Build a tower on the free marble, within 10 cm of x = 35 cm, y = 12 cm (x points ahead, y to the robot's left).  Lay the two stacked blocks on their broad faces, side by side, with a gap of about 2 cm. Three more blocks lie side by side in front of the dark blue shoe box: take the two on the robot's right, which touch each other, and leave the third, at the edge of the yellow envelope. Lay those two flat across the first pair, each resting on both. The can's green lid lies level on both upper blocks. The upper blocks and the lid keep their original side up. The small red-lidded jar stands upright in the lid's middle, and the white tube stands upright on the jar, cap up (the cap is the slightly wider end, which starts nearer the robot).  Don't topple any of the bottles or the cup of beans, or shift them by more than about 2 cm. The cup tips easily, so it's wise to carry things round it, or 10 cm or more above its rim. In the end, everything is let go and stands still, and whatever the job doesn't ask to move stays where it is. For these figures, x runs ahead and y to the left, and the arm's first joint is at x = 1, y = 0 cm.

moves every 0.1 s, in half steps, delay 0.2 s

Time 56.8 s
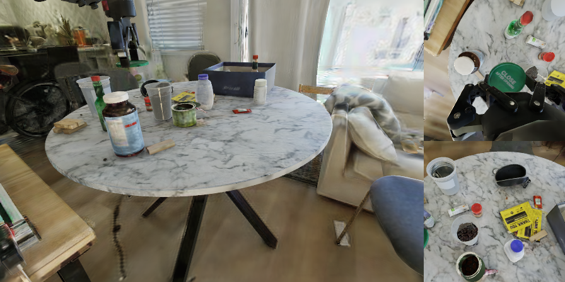C528 R439520402498600500497500600086e361402329

R313486510500516497490
R318508521501512499490
R325524528503510500490
R335558536500508503490
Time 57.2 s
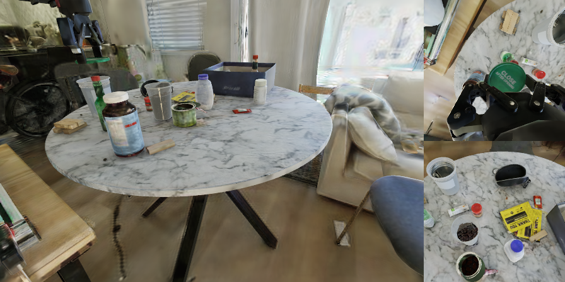C528 R412518405501600500503500600086e347404316

R346586544498506504490
R369620542498506504490
R387646541497506506490
R421660534497506506490
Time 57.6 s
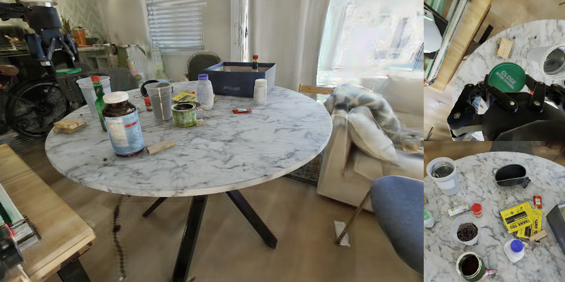C528 R386527410500600500503500600086e344405314

R447664528497506503490
R465642525498506504490
R477622522498506504490
R488590522498504504490
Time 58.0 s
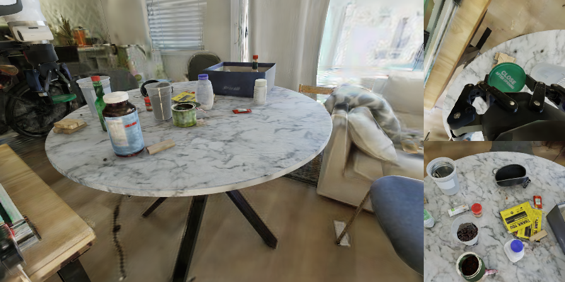C528 R375548413501600501503499600086e352402331

R495566521
R501538521
R504520521500506500490
R505502517
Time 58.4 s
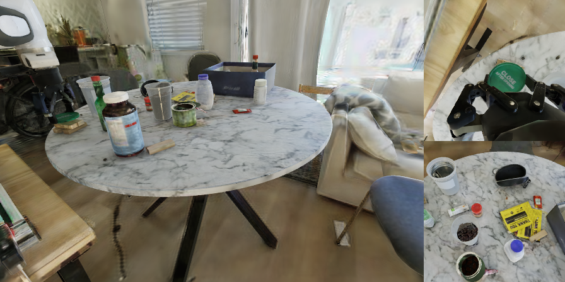C528 R373562413500600500503500600086e361404348

R507492513499504499490
R508490512
R508490512
R508490512
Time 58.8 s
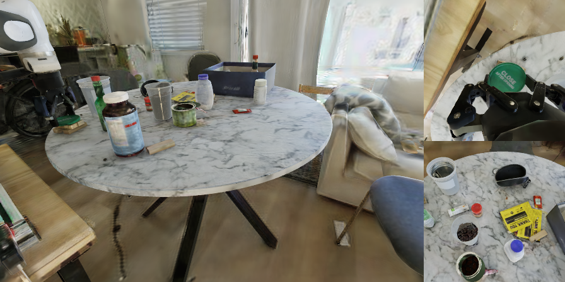C528 R373564413500600500503500600086e363405352

R508490512
R508490512
R507490510
R504502507
R503514506
R499518501
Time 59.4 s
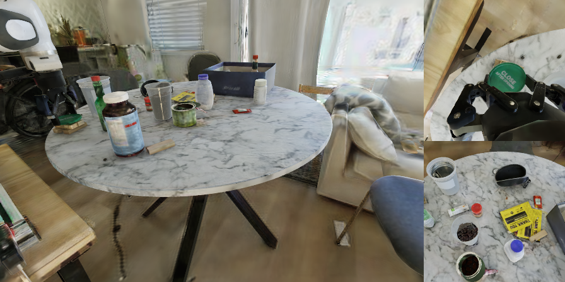C528 R374564414500600500504500600086e364405352

R496522498
R494518500
R496514501
R497510503
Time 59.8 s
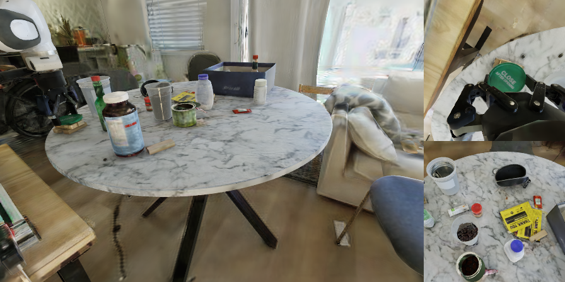C528 R374564414501600499505501600086e364405352

R498510504
R497510503
R496510504
R496510504
R497510506
R498508504
R500506503
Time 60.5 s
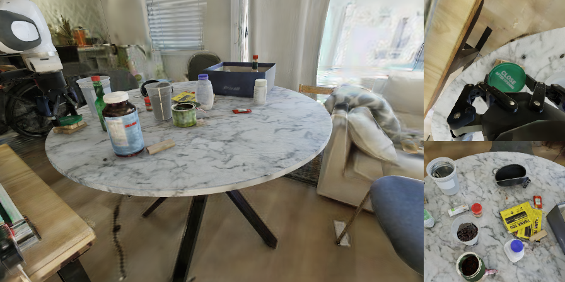C528 R374565414501600499505501600086e365405353

R499504499
R499504499
R499504499
R497504497501500501514
